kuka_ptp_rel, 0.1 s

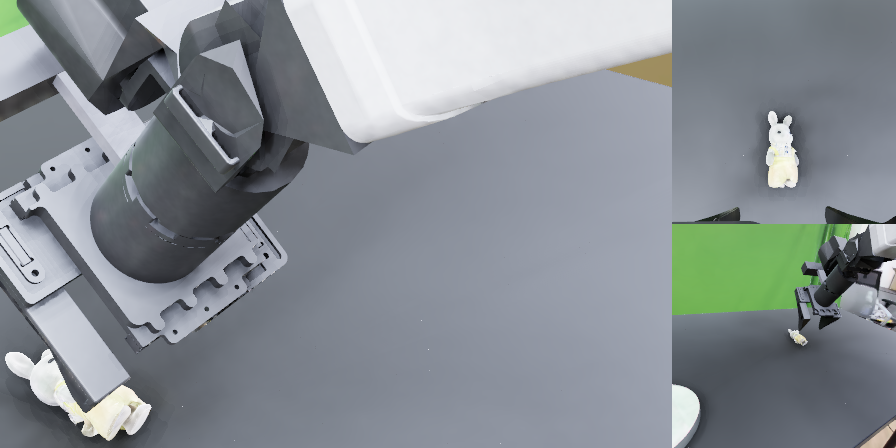R joints -2 118 85 -19 1 1, 500 -15 87, 62 -3 -78, -6 -100 0, 74. Camera 188 237 475, 47 -64 -61, -80 -59 0

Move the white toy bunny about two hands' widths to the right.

PTP_REL {A1 0.01, A2 -0.08, A3 -0.22, A4 0.19, A5 -0.04, A6 -0.04}
GRIP(74.0)
